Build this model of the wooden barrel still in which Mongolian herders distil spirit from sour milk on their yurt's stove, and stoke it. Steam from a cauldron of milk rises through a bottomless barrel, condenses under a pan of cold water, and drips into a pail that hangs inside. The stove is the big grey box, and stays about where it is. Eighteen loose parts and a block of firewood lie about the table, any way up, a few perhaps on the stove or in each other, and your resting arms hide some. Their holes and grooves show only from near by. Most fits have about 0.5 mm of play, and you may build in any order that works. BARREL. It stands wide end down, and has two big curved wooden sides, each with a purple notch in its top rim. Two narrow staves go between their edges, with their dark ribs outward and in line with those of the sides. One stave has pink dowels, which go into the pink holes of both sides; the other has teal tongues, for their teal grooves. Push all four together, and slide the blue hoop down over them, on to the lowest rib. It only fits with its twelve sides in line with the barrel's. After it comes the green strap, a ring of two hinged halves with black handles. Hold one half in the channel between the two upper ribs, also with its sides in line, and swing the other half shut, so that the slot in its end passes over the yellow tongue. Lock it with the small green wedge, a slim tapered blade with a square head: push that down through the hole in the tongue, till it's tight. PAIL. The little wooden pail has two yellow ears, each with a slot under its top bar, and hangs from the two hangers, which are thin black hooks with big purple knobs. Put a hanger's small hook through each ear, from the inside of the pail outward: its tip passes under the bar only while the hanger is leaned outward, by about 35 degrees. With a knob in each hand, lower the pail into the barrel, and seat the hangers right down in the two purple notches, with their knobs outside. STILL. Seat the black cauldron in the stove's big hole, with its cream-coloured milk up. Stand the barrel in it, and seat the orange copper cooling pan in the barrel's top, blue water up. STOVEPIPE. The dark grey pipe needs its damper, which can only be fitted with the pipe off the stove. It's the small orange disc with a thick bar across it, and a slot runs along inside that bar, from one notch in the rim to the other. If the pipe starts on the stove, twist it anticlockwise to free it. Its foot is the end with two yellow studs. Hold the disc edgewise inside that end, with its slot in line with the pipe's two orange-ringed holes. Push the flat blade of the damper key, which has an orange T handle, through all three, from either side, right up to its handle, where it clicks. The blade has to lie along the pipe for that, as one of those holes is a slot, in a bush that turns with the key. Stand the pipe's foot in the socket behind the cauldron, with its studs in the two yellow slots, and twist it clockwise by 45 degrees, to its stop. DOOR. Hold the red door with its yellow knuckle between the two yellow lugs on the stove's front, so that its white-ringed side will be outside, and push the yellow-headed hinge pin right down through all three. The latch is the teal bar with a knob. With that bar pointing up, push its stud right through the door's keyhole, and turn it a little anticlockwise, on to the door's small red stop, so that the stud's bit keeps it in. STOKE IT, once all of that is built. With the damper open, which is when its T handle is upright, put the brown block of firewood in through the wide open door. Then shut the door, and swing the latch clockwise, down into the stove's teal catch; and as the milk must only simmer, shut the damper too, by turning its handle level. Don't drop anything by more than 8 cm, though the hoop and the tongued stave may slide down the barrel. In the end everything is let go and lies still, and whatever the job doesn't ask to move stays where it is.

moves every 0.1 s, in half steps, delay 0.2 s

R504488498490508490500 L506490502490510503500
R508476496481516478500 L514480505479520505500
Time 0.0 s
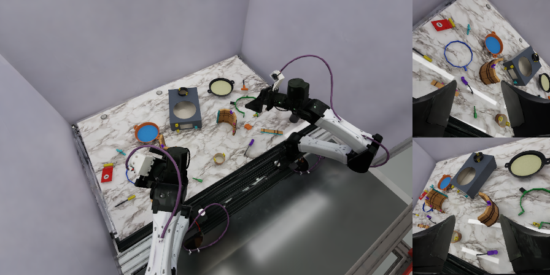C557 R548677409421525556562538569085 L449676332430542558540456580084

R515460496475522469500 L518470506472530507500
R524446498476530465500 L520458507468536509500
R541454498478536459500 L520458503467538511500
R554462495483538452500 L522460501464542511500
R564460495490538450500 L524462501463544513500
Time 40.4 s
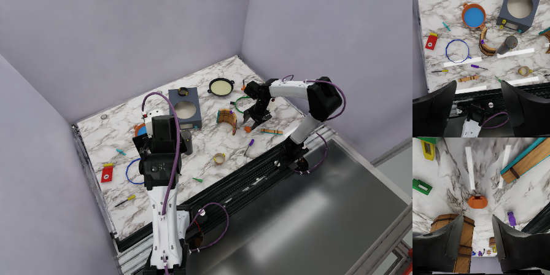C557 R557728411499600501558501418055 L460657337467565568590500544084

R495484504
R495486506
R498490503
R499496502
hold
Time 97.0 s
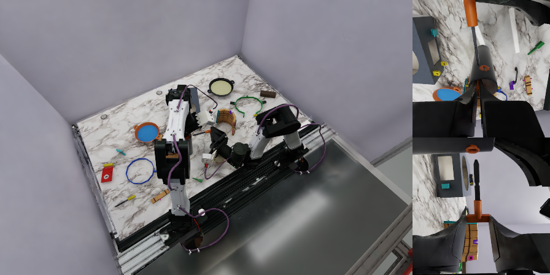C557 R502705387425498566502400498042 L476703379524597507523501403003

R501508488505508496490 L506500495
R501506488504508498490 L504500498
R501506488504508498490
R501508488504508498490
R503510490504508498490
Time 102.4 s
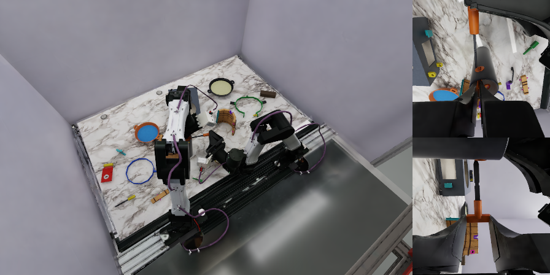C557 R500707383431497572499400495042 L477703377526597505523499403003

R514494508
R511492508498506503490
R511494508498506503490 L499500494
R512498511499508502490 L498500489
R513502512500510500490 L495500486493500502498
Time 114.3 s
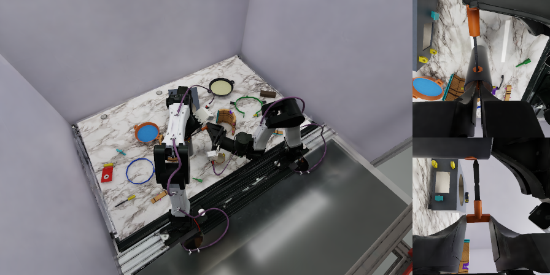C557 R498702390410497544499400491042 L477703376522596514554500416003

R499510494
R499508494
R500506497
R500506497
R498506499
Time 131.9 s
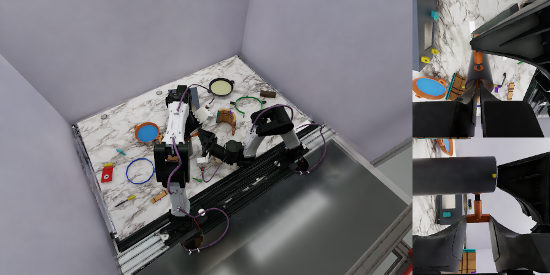C557 R488705383412495547502400493041 L476702377521597513550500414003

R498504496500492500490 L503502500501494498498
R498504496500492500490 L503502500501494498498
R498504496500492500490 L503502500501494498498
R498504496500492500490 L504502501
R498504496500492500490 L504502501
R498504496500492500490 L504502501
R499504494500492500490 L504502501
R499504494500492500490 L504502501
R499504494500492500490 L504502501
R499504494501494498490 L503502500502496497498
R499502494502496497490 L503504500503498492498
R498504493502496497490 L503502500505498494498
R498504493502496497490 L503502500504498495498
R496502495502494497490 L504502501504496495498
R496502495502492497490 L504502501504494495498
R496502495502488497490 L504502501504490495498
R496502495502488497490 L506502499504488495498
R496502495502492497490 L504502501504492495498
R498502493 L504502501504498495498
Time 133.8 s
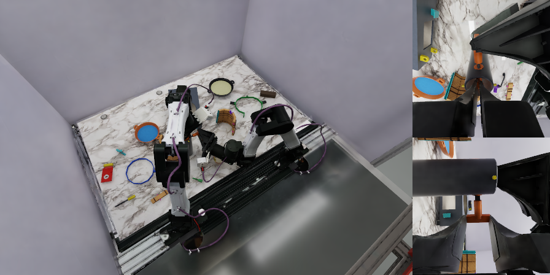C557 R487705384411495545501400493041 L476703376521597513552500415003

R498500493501500498490 L504500501504502495498
R498500493501502498490 L504500501504504495498
R499500492501504498490 L503500502504506495498
R499500492501508498490 L503500502504508495498
R499500492501510498490 L503500502504510495498
R499500492501512498490 L503500502505512494498
R498500493501508498490 L503500502505508494498
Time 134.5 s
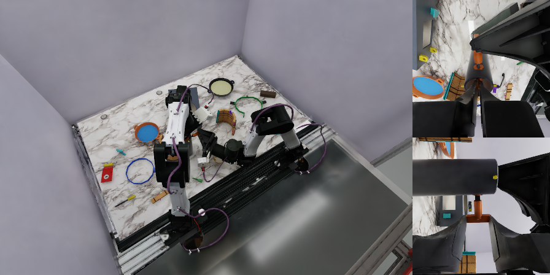C557 R488706383410496544501400493041 L476703376521597512553499415003

R498500496 L503500502505504494498
R498500496501500498490 L505500504504500495498
R498500496 L505500504504498495498
L503500502504498495498
R498502496 L503500502504498495498
R498500496 L503500502504498495498
R498500496 L503500502504498495498
L503500502504498495498
L503500502505498496498
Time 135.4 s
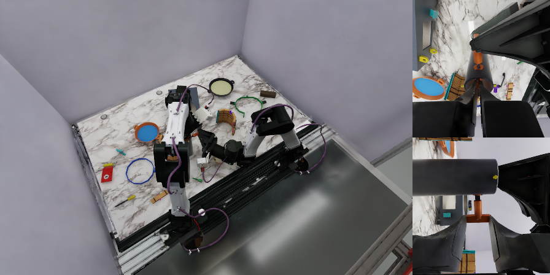C557 R488706383411496546500400492041 L476703376522597512551499414003

L503500502
L503500502
hold
hold
hold
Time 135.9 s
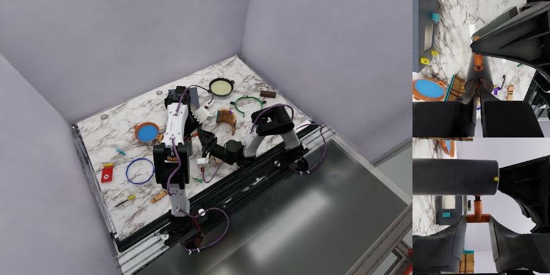C557 R487706383411496546499400491041 L477703377524596514551500414003

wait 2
R498502499
R497502498
R495502496
R495502496
R492502497
R492502497
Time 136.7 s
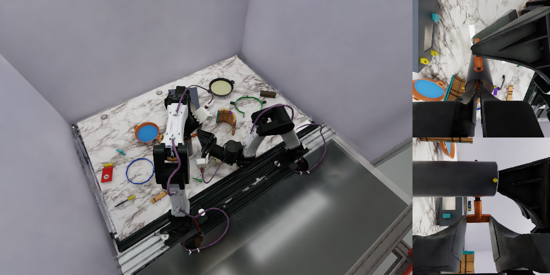C557 R487705382411497545500400492042 L477703376524596514552500414003

R492502497
R494502498
R496504499
R494504498
R492504497
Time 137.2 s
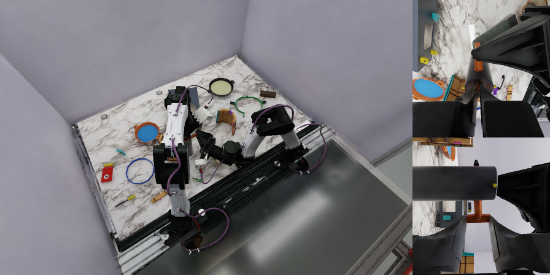C557 R485705382411497545499400492042 L477703376524596514552500414003

R491502496
R492502497
R494502498
R495502496
R495502496
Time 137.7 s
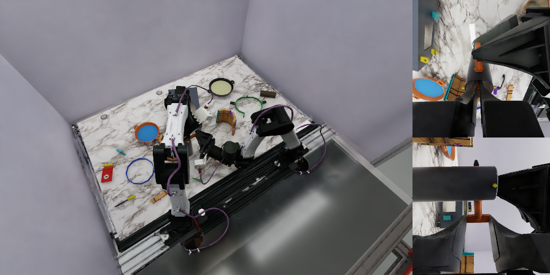C557 R485705381411497546499400492042 L476703376524596514552500415003

R495502496
R495502496
R495502496
R495502496
R495502496
R494502498
R495502496
R495502496
R495502496
R497502498
R500502500
R502502501
R503502502
R503502502
R503502502
R503502502
R503502502
R503502502
R503502502
R503502502
R503502502
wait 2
R502502501500498500516 L499500502500500500514
R500502503500498500516 L499500502500500500507
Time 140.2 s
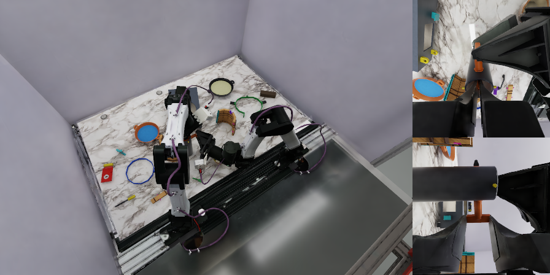C557 R485705381411497546500400492042 L477703376524596514552500414003

R500500503500498500514 L497500500499500502505
R512492521498512503500 L478504483491496508500
R515486526498516506500 L470506480489494512500
R515486526498518506500 L473506480489494512500
R515486526498518506500 L474504481490496510500
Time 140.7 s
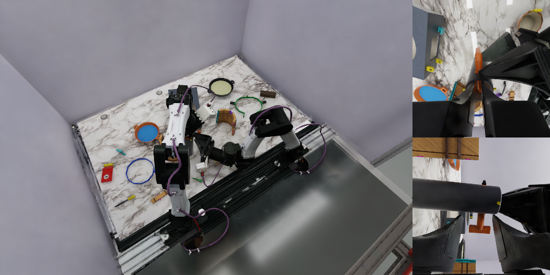C557 R483708378407498537498400491056 L481702379529594518550501413009

R522486521498516506500 L478502483493496510500
R528486513498514506500 L481500488494496508500
R538488503498510506500 L489494494498498506500
R542486494498506506500 L496488499
R533482492498506506500 L497472500
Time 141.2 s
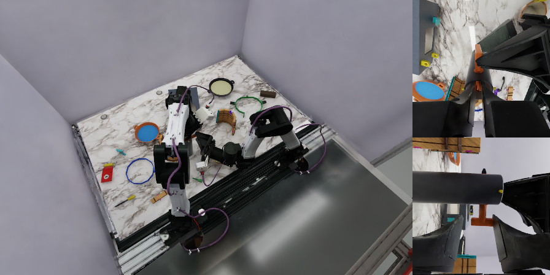C557 R485708380409499541497400491056 L478703377525596515551500414009

R522480497498506506500 L499460502
R510474503498506509500 L502458504
R508474503498506509500 L503462502
R508474503497504510500 L503470500
R506474502498504509500 L503474500
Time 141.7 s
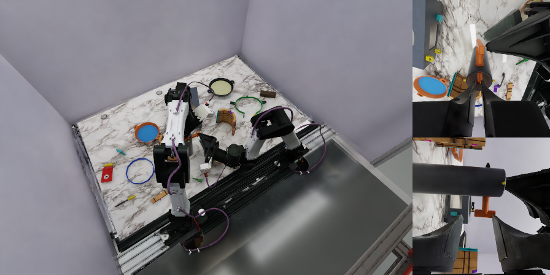C557 R489710378409500542496401491056 L477699377523596515551501414009

R506476499498502509500 L503476500
R504480498498502506500 L503476500
R503490500 L503474502
L503476502
R500504500 L504482505
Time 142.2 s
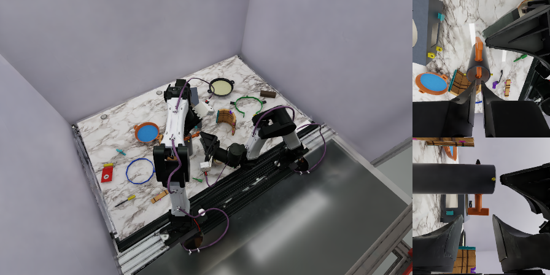C557 R490706379410496544500400492056 L477694376523596514551500414009

R500506500 L503488502
R499506502 L503492502
R499506502 L504492505
R498504499 L502492507
R498506499 L502492507
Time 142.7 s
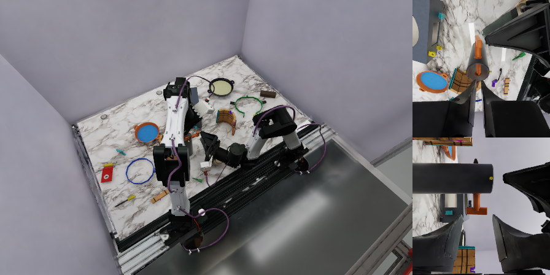C557 R490705379410496544501400492056 L477692376523596513551499414009

R498504499 L502494507
R498504499 L504496505
R498504499 L503498502
R498504499 L503498502
R500504500 L503498502
R498504499 L503498502
R498504499
R500504500
R500504500
L498502496498486499540
L493506492498472499540
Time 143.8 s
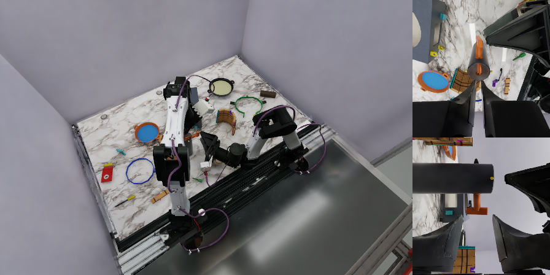C557 R490706379410496544500400492056 L477692377523596514551500414009

L488510489497458500540
L484514485499450502529
L485510484499460504524
L482504484502460504512
L481500486504460505500
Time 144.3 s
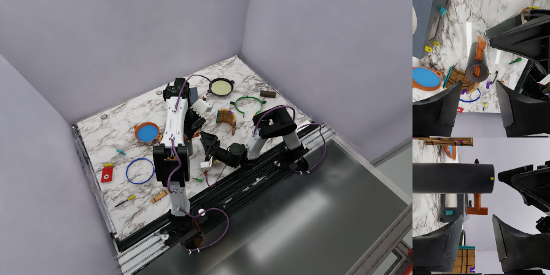C557 R490706379410496544500400492056 L477694376522596515564497423069

L481504486501464506500
L478506483501460506500
L478508486501458506500
L479508485501462506500
L481502488502472507500
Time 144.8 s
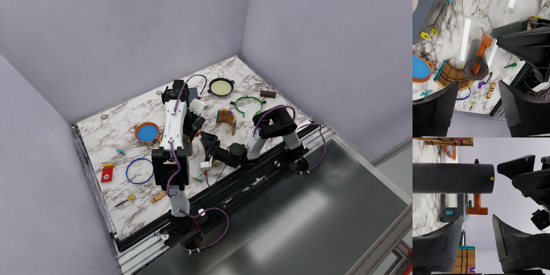C557 R490706379410496544500400492056 L476694374519596519578497437075

L486500492504482505500
L486500492504488505500
L489502492501492506500
L487500490501494506500
L490500493501496506500
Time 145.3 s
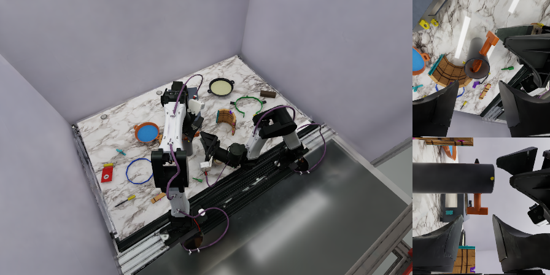C557 R490706379410496544500400492056 L475695374516596521585498447075

L494500495
L496500499
hold
hold
hold
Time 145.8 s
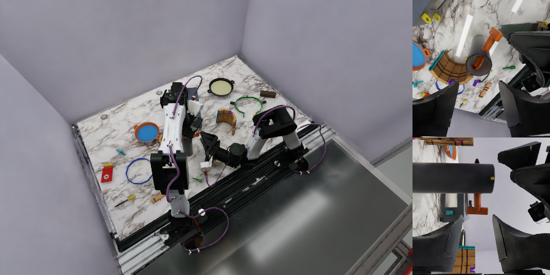C557 R490706379410496544500400492056 L473695372513597522586500449075

hold
R518494523490504497500
R535488546480508497500
R541482553477510498500
R542460564468514503500
R546462566463516503500
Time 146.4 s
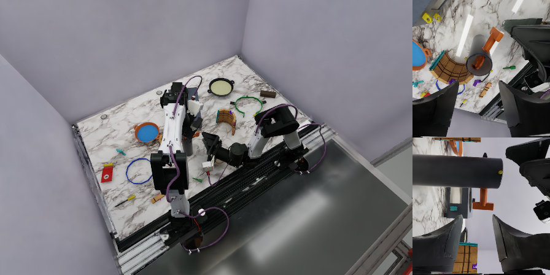C557 R494708381411502545495400495056 L473695373513597522586500449075

R543480557467512498500
R548486560462514497500
R549496561459516495500
R539504549466512492500
R543498552464514495500
